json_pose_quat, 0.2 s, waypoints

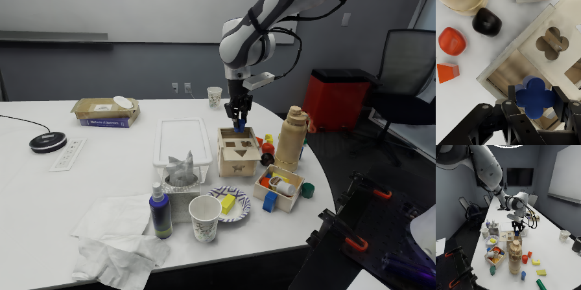R 626 -102 186, -18 -1 -98, -3 100 0, 44. Camera 160 535 605, 56 -62 -56, -72 -69 4
{"arm": {"position": [0.626, -0.102, 0.186], "rotation": [0.089, 0.015, -0.996, 0.003], "gripper": 0.044}}

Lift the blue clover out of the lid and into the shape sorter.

{"arm": {"position": [0.625, -0.102, 0.153], "rotation": [0.087, 0.015, -0.996, 0.003], "gripper": 0.004}}
